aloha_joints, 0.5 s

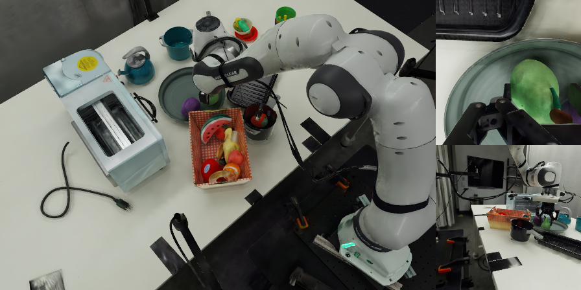R joints -4 38 8 -97 -7 137 -24, 680 35 51, 2 0 -100, -51 86 -1, 67. Camera 113 469 1059, 35 -29 -89, -65 -76 -1
[-0.076, 0.657, 0.144, -1.701, -0.122, 2.383, -0.411, 0.76]

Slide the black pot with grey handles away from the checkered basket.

[-0.124, 0.509, 0.184, -1.818, -0.123, 2.342, -0.642, 0.76]
